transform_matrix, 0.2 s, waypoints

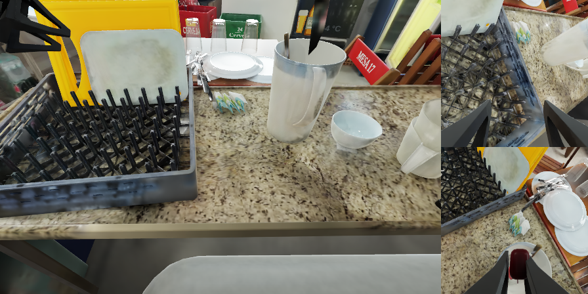R 531 -109 479, 43 60 -68, 88 -43 19, 14. L 486 351 304, 46 -65 -61, -30 -76 58, 50. Base. Camera 63 60 447, 71 -1 -71, -1 -100 1
right matrix: 0.177 0.884 0.433 0.531 0.680 -0.428 0.595 -0.109 0.712 0.189 -0.677 0.479; gripper: 0.014
left matrix: 0.834 -0.296 0.465 0.486 0.090 -0.759 -0.645 0.351 0.544 0.580 -0.607 0.304; gripper: 0.050
base: 0.000 0.000 0.000

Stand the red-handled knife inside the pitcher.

right matrix: 0.200 0.888 0.415 0.536 0.672 -0.432 0.601 -0.111 0.713 0.159 -0.683 0.451; gripper: 0.000
left matrix: 0.835 -0.296 0.465 0.486 0.090 -0.759 -0.645 0.351 0.544 0.580 -0.606 0.304; gripper: 0.052
